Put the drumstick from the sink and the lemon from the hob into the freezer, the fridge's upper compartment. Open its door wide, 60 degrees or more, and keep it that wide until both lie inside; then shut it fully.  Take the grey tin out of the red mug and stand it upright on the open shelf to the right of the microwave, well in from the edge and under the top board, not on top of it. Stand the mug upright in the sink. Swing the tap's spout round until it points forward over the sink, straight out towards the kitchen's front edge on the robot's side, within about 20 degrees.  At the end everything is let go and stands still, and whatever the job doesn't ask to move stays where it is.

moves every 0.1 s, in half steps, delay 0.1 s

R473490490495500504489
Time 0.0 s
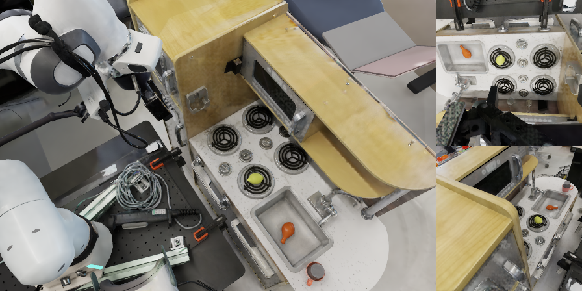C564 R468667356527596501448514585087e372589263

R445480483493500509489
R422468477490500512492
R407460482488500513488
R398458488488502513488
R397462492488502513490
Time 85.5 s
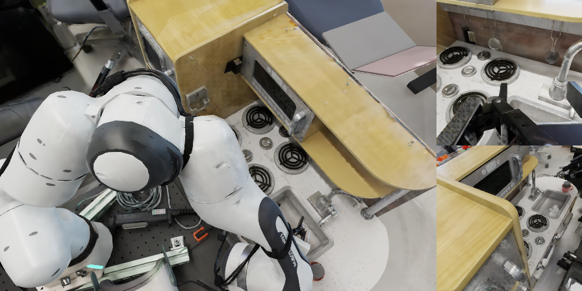C564 R553733314544540580587502451067e473608310

R556552431501518496500
R556554431500516494500
R556554431500516494500
R555554429500516494500
R554554430500514494500
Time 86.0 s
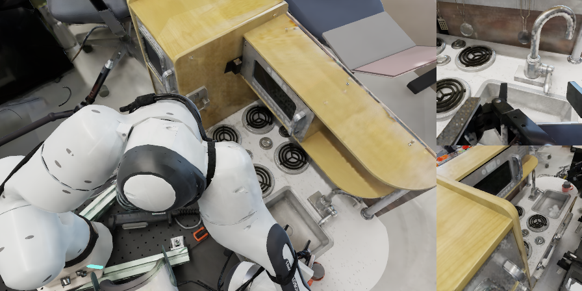C564 R560744301552541575581503442067e481618306

R554554430500514494500
R553554428500514494500
R551554429500514494500
R548550432501512496500
R541534449501508496500
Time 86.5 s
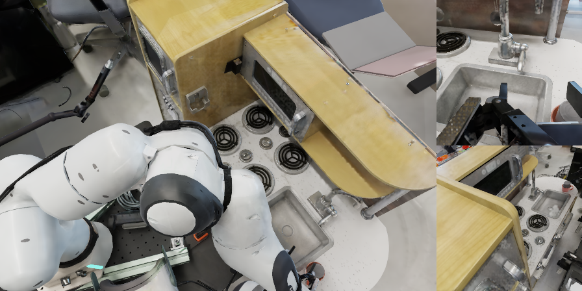C564 R565756288558542570576502435067e487628300

R540528458502508495500
R538520465502508493500
R537518468502508495500
R533514469501506496500
R532510471501506496500
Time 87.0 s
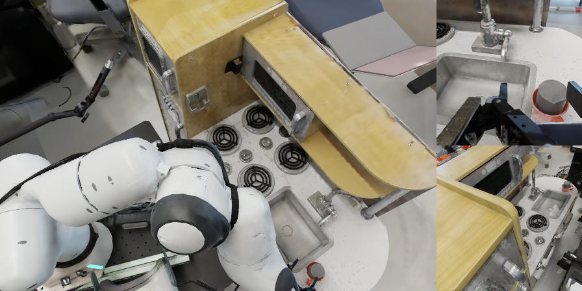C564 R568763280561542567574502433067e490636295

R531506474501506496500
R529504479502506495500
R527504480502506495500
R527504480501506496500
R527502480501506496500
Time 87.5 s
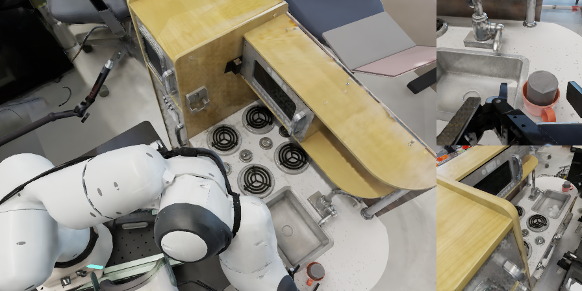C564 R570766277562542566573502431067e491639293

R526498484501504496500
R524494489501504496500
R523492492501504496500
R521490494501504496500
R521490494501504496500
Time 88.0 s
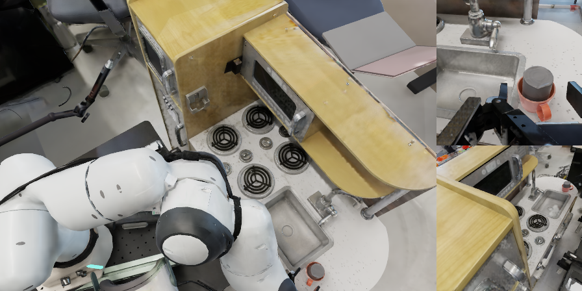C564 R570767275562542566573501431067e492641292

R521490494501504496500
R518492496
R511496496
R505498496
hold
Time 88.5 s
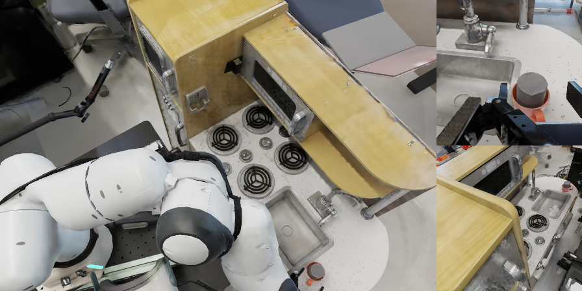C564 R573765275564541565571500430067e492641292

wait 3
R503504503
R507508508
R516518515
R521526524
R525532527
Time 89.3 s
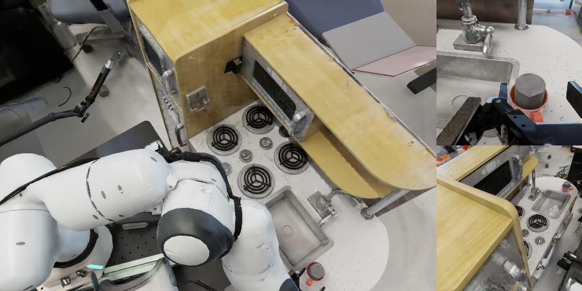C564 R575766276564540565571500430067e492642292

R524534525
R521530522
R519526517
R515522514
R515520512
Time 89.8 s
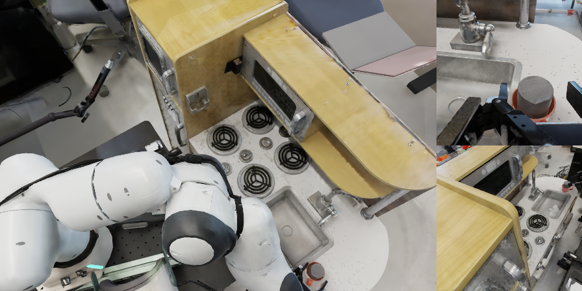C564 R578771280564540566572500430067e492646292

R512516510
R512516510
R512516510
R509512507
R506510506
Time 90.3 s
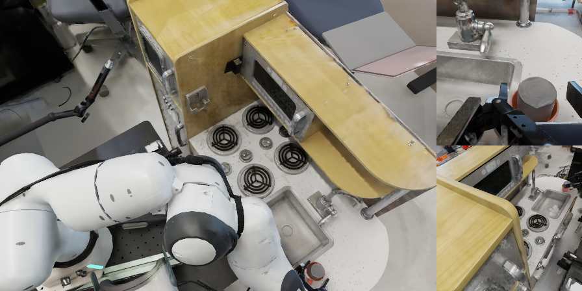C564 R580773282564540566572500430067e493648293

R505508502
R505506502
R503506503
R503504503
hold
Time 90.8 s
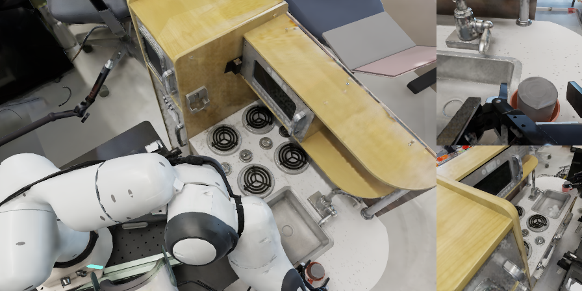C564 R580774282564541565572500430067e493649293

hold
hold
hold
R499498498502500499460
R499498498502500499460
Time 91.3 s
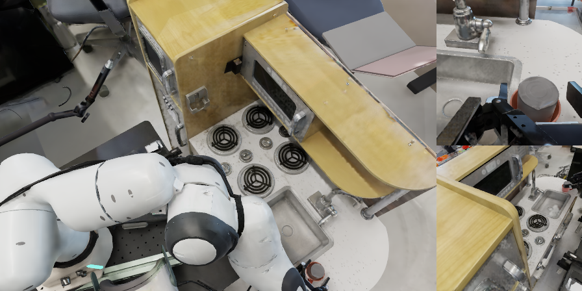C564 R580774282564541565571500430066e493649293

R499498498502500499460
R498498501500500500460
R499498503500500500460
R499498503500500500463
R499498503500500500463
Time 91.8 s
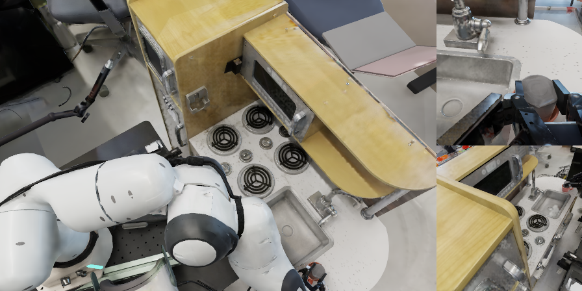C564 R580774282564541565571500430037e493649293

R499498503500500500463
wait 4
R499494503
R498490501
R498482501
R498474501
R496462499
R493454498
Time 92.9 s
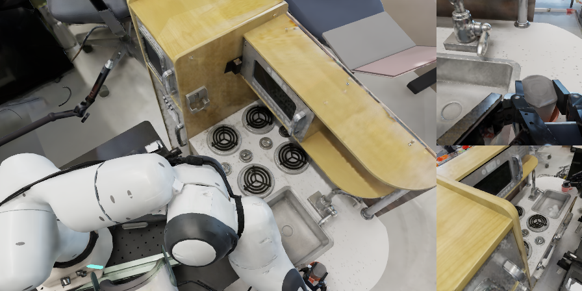C564 R581772282565540565571500430037e493647293

R489448500
R485444499
R481442500
R479442501498496505490
R479458501496496506490
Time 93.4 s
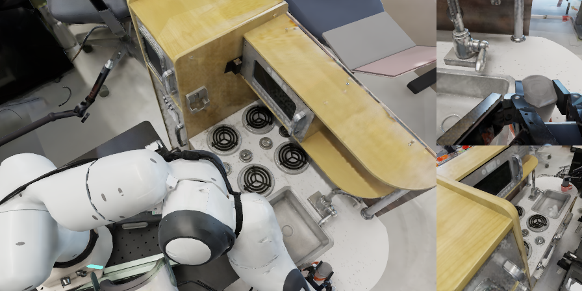C564 R583764282566538565570499429037e492641292

R477474502496496506490
R477488502496496508490
R477498502496496508490
R478500499496496508490
R480500499496496506490
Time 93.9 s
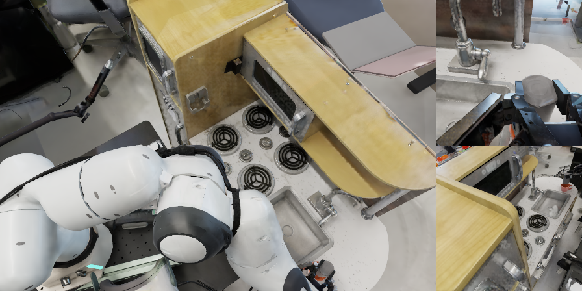C564 R582759282566538565570500429037e491637293

R485498499496498506490
R492496501
R496496501
hold
hold
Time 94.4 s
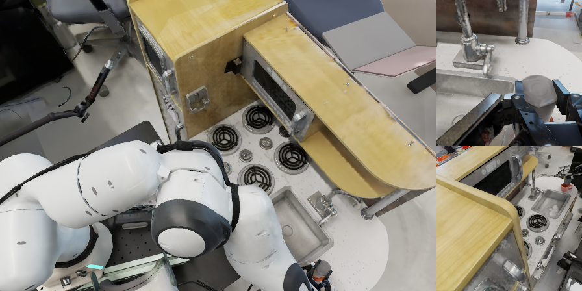C564 R580759282564541565571500430037e490636294

hold
R501504497
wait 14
R503500501
hold
hold
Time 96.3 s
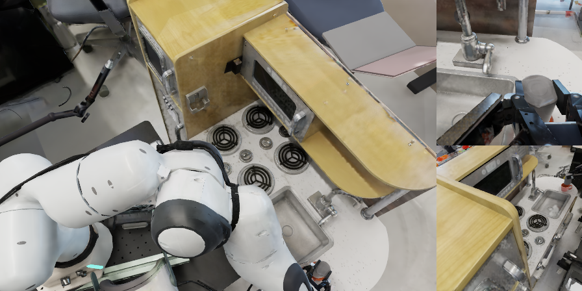C564 R580759282564541565571500430037e490635294

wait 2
R499478522
R498458541502504499490
R493426570500506500490
R488400591498510501490
R479384603498514501490
R471376608499516503490
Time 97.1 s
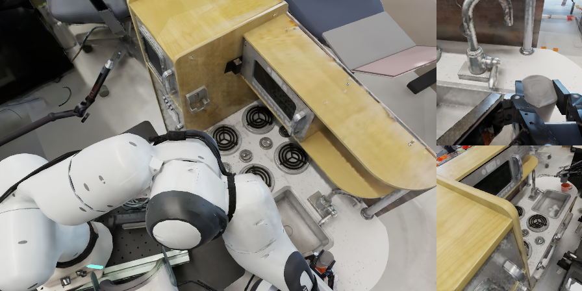C564 R583750292565540564571499429037e486627298

R461376605501518502490
R457380600501518504490
R454380597503518503490
R453380595503518503490
R451382594503516503490
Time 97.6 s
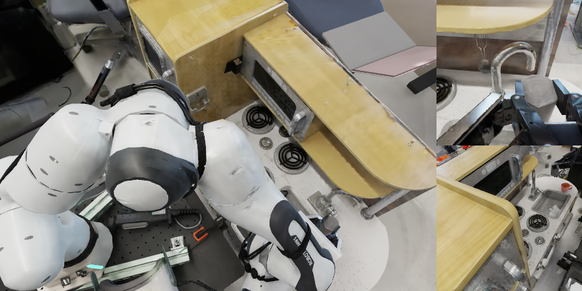C564 R582732310569541560566498425037e475609306

R451384594503516503490
R457388598505516502490
R462394601505514502490
R481422596503512503490
R501450587503508503490
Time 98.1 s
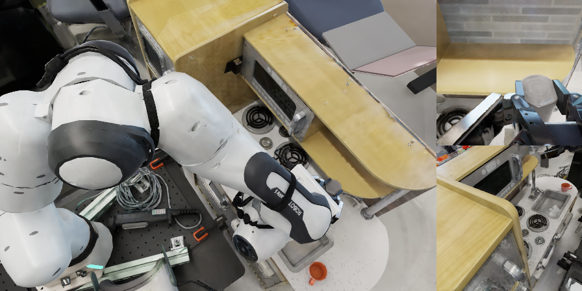C564 R580712329573540555561498421037e461595309

R515474573503508503490
R534496566501506504490
R548510563501506504490
R540518545501506504490
R541528543499506504490
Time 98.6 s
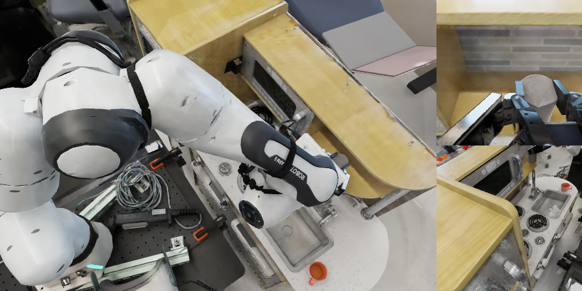C564 R584705343574539555560499420037e459594312

R539530539499506504490
R536526536499506504490
R534524535499504504490
R529524532
R525522527
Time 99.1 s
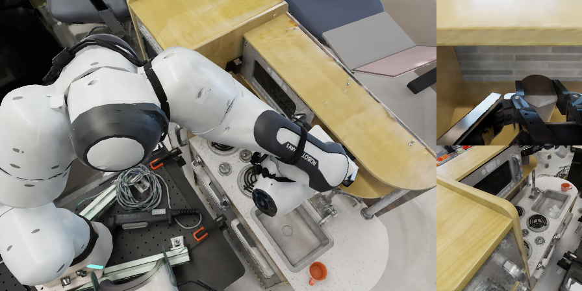C564 R591708350574540554559499420037e463600316

R519520523
R512518517
R509518514
R507520514
R505520513
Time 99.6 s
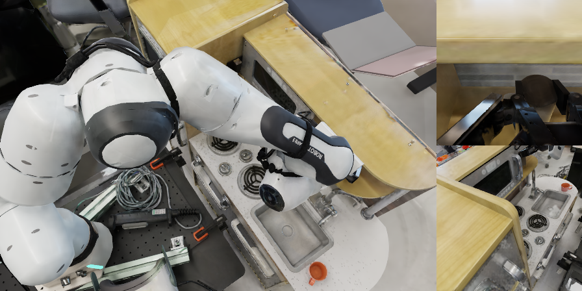C564 R595710353574540554560499420037e466603319

R505522513501506502490
R504522511501506502490
R501518508
R498514507
R498510507
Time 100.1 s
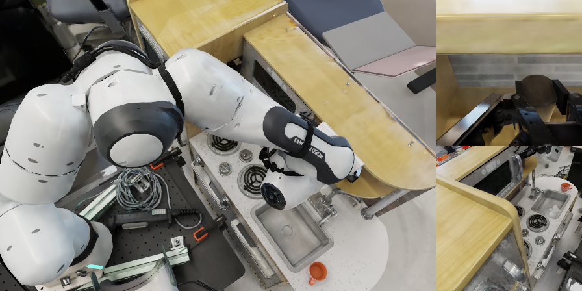C564 R596712354574540554559500419037e467606320

R498506505
R496506506
R496506506
R495504504
hold
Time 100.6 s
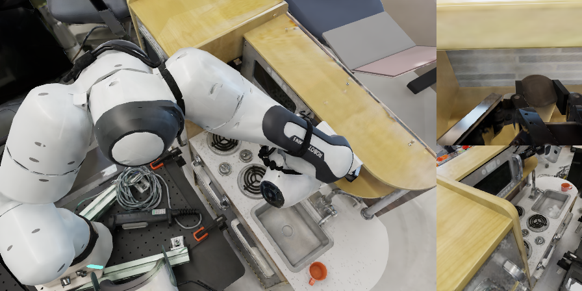C564 R596713354575540553558500418037e467606320

R499502498
R501502496
R501502496
R501502496
R501502496
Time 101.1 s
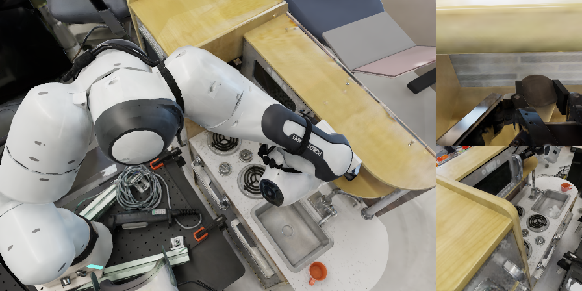C564 R596713355575540553558500418037e467606321

hold
hold
hold
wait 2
R498502501501500502529
R497502499501500502529
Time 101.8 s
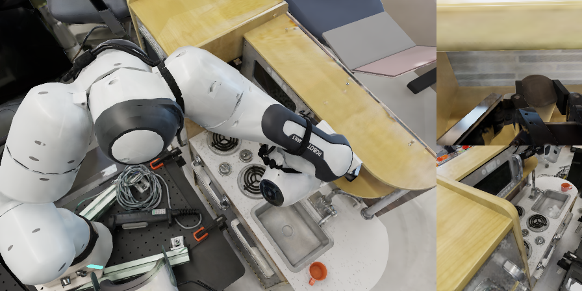C564 R596713354575541552557500418037e467606321

R496502499501500502529
R496498499500500500522
R496492501502500499514
R498488501502500499505
R486486490
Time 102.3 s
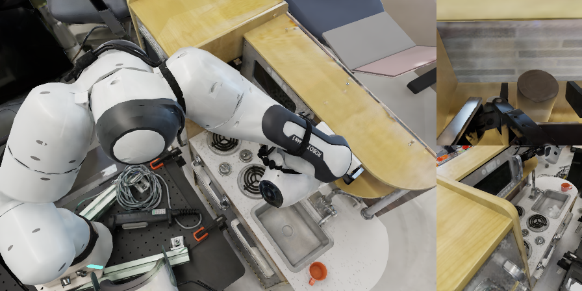C564 R596714354575541552557499418066e467607321

R476484479
R457480464
R444472456
R437472444502494499500
R436476434501490502500
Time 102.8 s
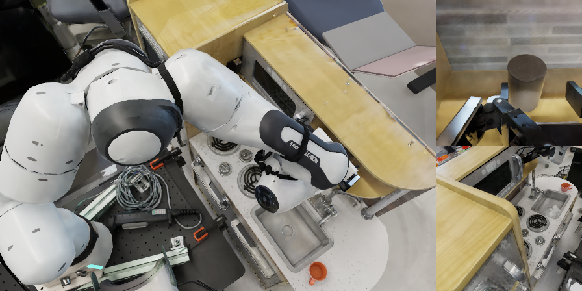C564 R592716348575543550556498417066e466605320

R444490427498484505508
R454504425494482508508
R465516425494480513511
R473526429493480515505
R477530436493480517500
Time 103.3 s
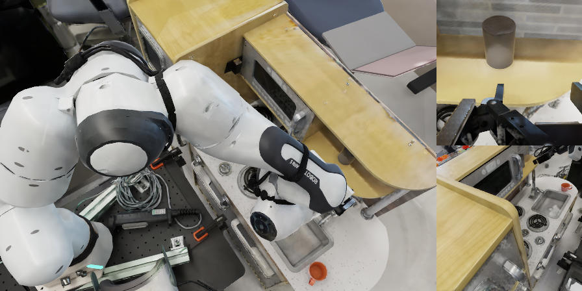C564 R586720332569551551562494421077e466601315

R482540438492482518500
R485550440490482520500
R492554441490482520500
R499558443488482521500
R504560441487484524500
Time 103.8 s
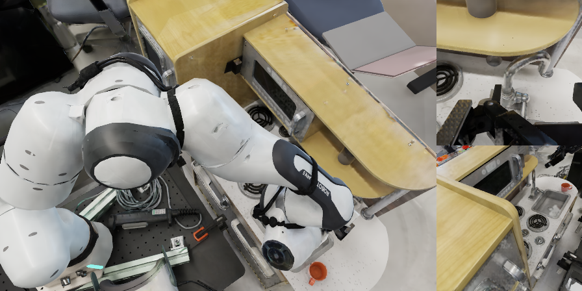C564 R583729318558564550569493428079e469604311

R507562442485484524500
R509564442482486526500
R508566440480486528500
R507562442480488526500
R506564440477490530500
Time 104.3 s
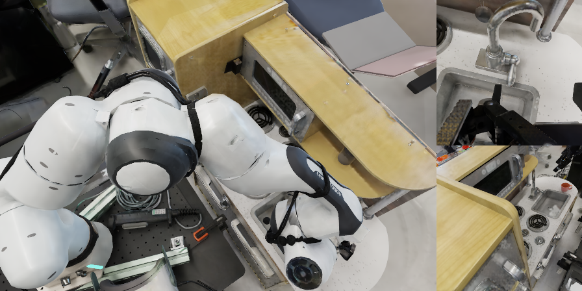C564 R583741304544578544576494435079e475612312

R503564437475490530500
R504554446478492527500
R502554446477494530500
R496550448477494530500
R497538461482496526500
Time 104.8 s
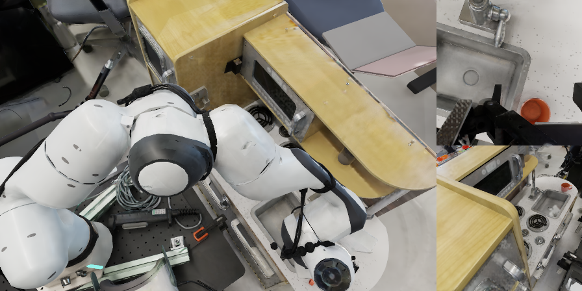C564 R583751292529591530580495440079e480621313

R494534466482496526500
R492530471483496523500
R490526472483498523500
R491522476486498520500
R492516484491500516500
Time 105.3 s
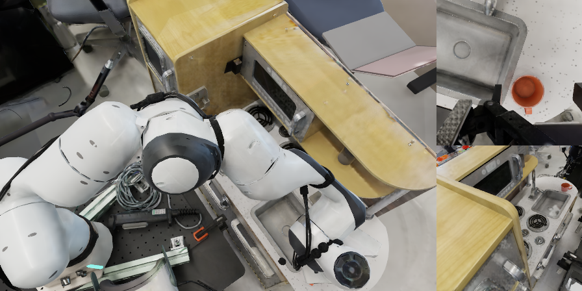C564 R582758284517597517582496442079e483629316

R491512486493500515500
R488510485493500515500
R488510485493500517500
R488510483492500518500
R488510483492500518500
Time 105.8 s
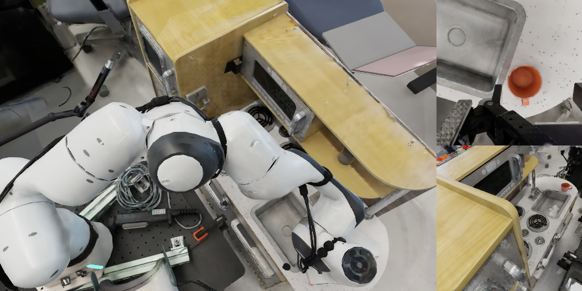C564 R582760282513598512582497443079e484632317

R489508487493500515500
R491506493496500512500
R490502495499500509500
R489500498499502509500
R489498498501502508500
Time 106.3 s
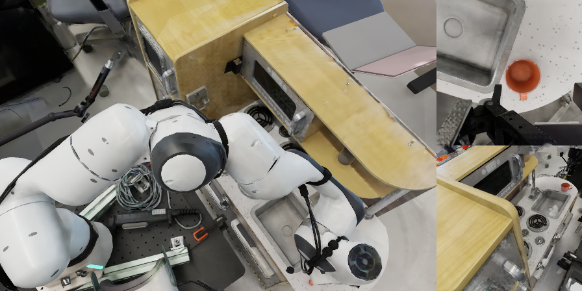C564 R582762280509599509582497443079e485635317

R489496500501502508500
R491496499500500506500
R496498499
hold
hold
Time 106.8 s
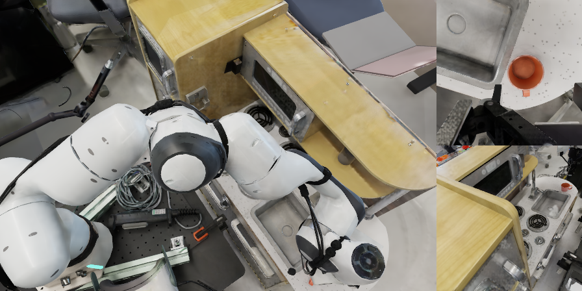C564 R581761280506599508582499443079e485635317

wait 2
R500508500
R500518500
R500536500
R500556500
R503572503
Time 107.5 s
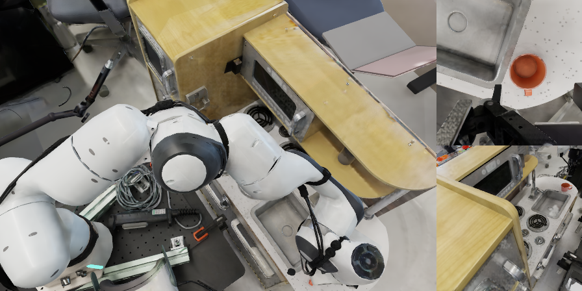C564 R579764280505600508582501443079e485637317

R507578502
R513562500
R515554501502502493500
R518546504504502492500
R519542506504504492500
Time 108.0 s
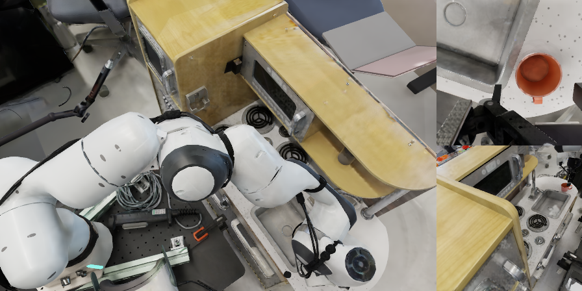C564 R578774279502600508583503444079e487643316

R520532503503504490500
R518530504503504490500
R518528504503504490500
R517528505503504490500
R517528505503502490500
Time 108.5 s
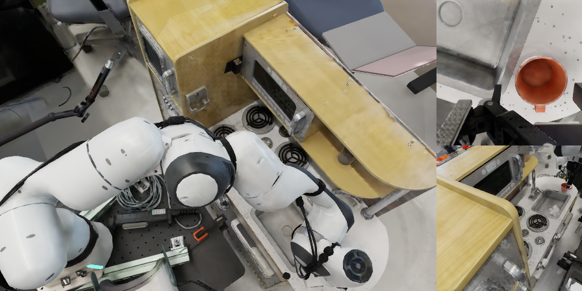C564 R578779279502600508583503444079e488646314

R517528505503502490500
R517528505503502490500
R517524505503504490500
R516520503503504490500
R516514503503504490500
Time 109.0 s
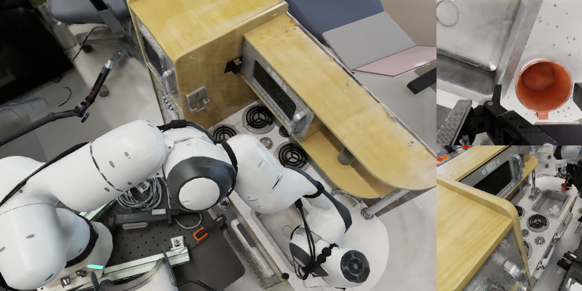C564 R578782279502600508583503444079e489649314

R516510503503502490500
R517508505503502490500
R515508505504502492500
R510508505502502493500
R507506502
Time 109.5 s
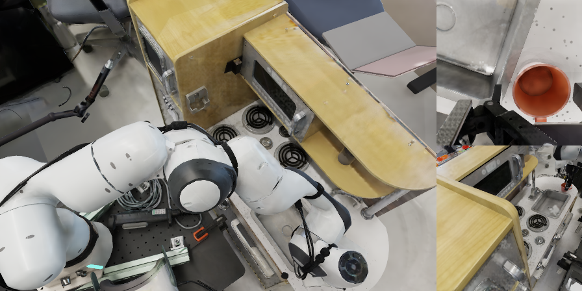C564 R579783280504600508582501443079e489649313

R504502501
hold
hold
hold
hold
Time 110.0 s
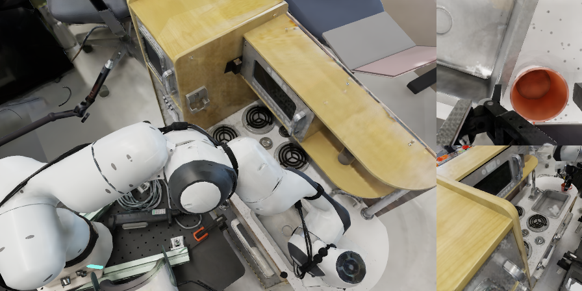C564 R580784280506599509582500443079e489650313

hold
R497500499501500502460
R497500499501500502460
R498500501501500502460
R498500501501500502460
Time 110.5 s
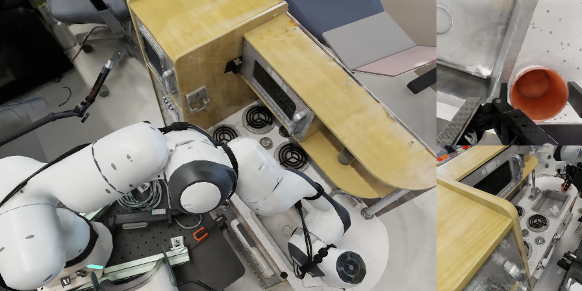C564 R580784280506599509582500443063e489650313

R498500501501500502460
R496500501501500502460
R496500501501500502460
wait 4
R498492501
R498486501
R498468501
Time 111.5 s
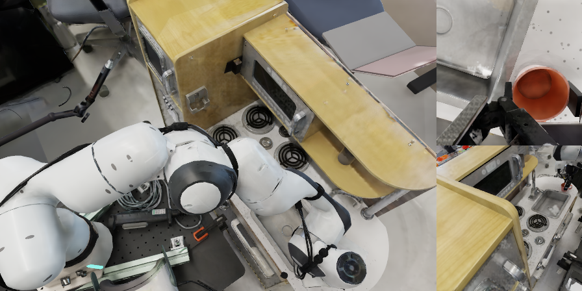C564 R580784280506599509582500443058e489650313

R497450499
R497432499
R492418496
R486434497
R480452497
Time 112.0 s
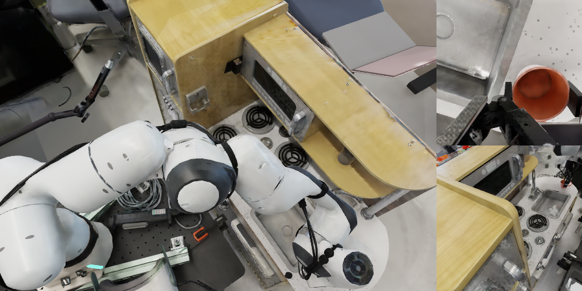C564 R583776280507599511582500443058e489646312

R476472498
R473484497495500504490
R476488498495500504490
R478486497494500502490
R482486498
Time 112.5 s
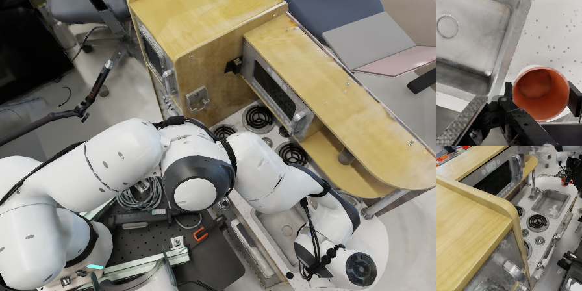C564 R582774280506599511582501443058e488643313

R489486498
R495490498
R501496496
R504502494
R507504495
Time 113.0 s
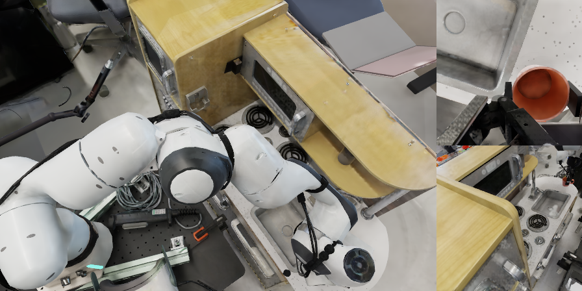C564 R579772280505599509582501443058e487640315

R506506498
R506504500
R504506501
R504506501
R503506501
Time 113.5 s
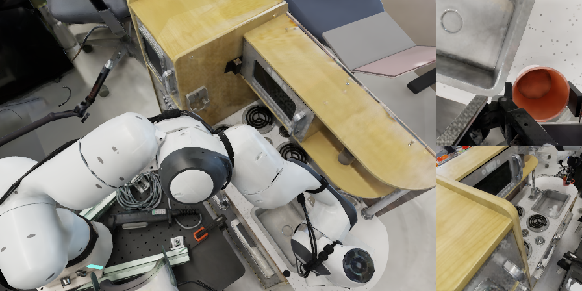C564 R579772280506599509582500443058e487640315

R503506501
R503506501
R503506501
R504504501
R504502501
R504500501
R504500501
R504500501
R494500524500502500490
R481500547500506500490
